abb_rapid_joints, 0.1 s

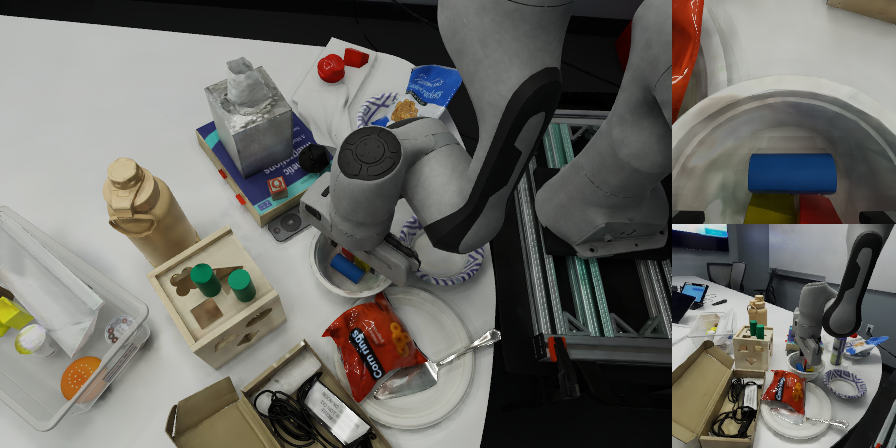R joints 6 20 6 -152 -18 173 20, 389 116 76, 1 0 -100, 83 -56 1, 71. Camera 410 420 777, 2 -45 -89, -100 -5 1
MoveAbsJ [6.5,20.3,6.2,-152.1,-18.4,172.9,19.8], vmax, fine, tool0;
g_MoveTo 70.6;

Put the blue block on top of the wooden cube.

MoveAbsJ [7.0,21.2,5.6,-150.8,-18.5,172.5,20.2], vmax, fine, tool0;
g_MoveTo 71.2;
